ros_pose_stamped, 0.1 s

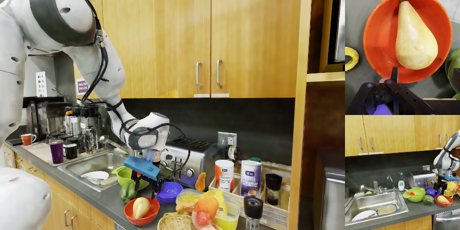R 488 30 77, 0 25 -97, -3 97 25, 77. Camera -87 -384 482, 90 43 -11, 43 -90 -2
pose: {position: {x: 0.4880, y: 0.0299, z: 0.0772}, orientation: {x: -0.012, y: 0.992, z: 0.126, w: 0.003}}
gripper: {position: 0.0775}

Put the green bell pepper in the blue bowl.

pose: {position: {x: 0.4884, y: 0.0565, z: 0.1042}, orientation: {x: -0.087, y: 0.990, z: 0.109, w: 0.012}}
gripper: {position: 0.0772}
